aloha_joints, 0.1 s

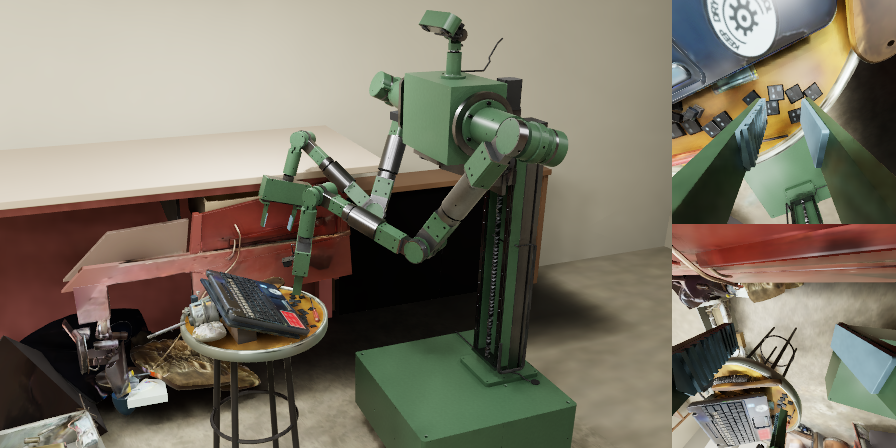R joints 115 -106 -57 -119 -20 117 47, 394 -398 128, 28 1 -96, -96 -3 -28, 86. L joints -107 -121 144 -70 6 96 -38, 418 -93 41, 12 -12 -99, -34 -94 7, 31. Camera 938 1681 909, -32 -88 -34, -94 34 0
[-1.864, -2.118, 2.509, -1.228, 0.108, 1.671, -0.666, 0.36, 2.001, -1.845, -0.990, -2.085, -0.344, 2.038, 0.814, 1.00]

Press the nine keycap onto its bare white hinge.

[-1.876, -2.109, 2.536, -1.200, 0.096, 1.631, -0.778, 0.36, 2.001, -1.845, -0.990, -2.085, -0.344, 2.038, 0.814, 1.00]
